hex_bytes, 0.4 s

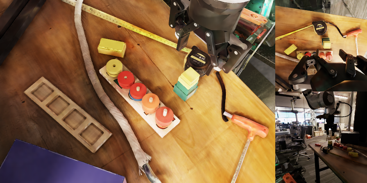R 109 400 273, -2 100 -1, 65 0 -76, 64. Camera 537, 1 89 45, 100 -1 0

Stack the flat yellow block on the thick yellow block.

8007FD67D8058037FB007
